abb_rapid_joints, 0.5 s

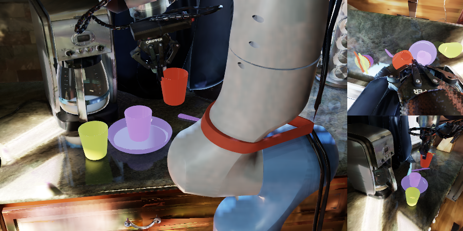R joints -1 -9 17 -129 -8 120 9, 483 109 201, 3 -15 -99, -17 97 -16, 3. Camera -485 170 639, 86 -9 -50, -10 -100 0
MoveAbsJ [-0.7,-9.0,16.7,-129.0,-7.6,120.2,9.3], vmax, fine, tool0;
g_MoveTo 2.7;

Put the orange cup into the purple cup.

MoveAbsJ [3.3,-2.0,22.4,-122.0,-7.7,118.8,19.3], vmax, fine, tool0;
g_MoveTo 0.5;
